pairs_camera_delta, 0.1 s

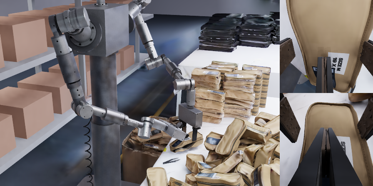R 248 231 1803, 73 33 59, 51 30 -80, 0. L 267 229 1812, 1 94 35, 50 30 -81, 78. Base. Camera 911, 0 -94 -34

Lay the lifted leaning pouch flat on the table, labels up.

R: position x=-3 y=+7 z=-1 rotation rx=-0.4 ry=-0.1 rz=+0.5 | L: position x=-4 y=-25 z=-12 rotation rx=-0.1 ry=+0.1 rz=+0.2 | base forward=+0 left=+0 turn_left=+0.0
